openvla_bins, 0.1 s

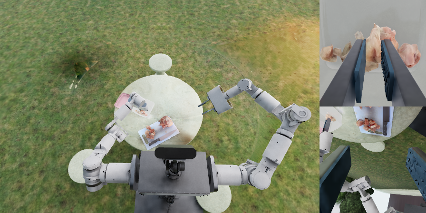R 290 20 1146, -67 46 58, 40 88 -24, 51. L -162 30 1489, 9 35 93, 92 33 -21, 13. Camera 1355, -2 -50 -87

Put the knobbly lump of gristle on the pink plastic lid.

128 128 128 128 128 128 135 110 99 116 140 126 118 0
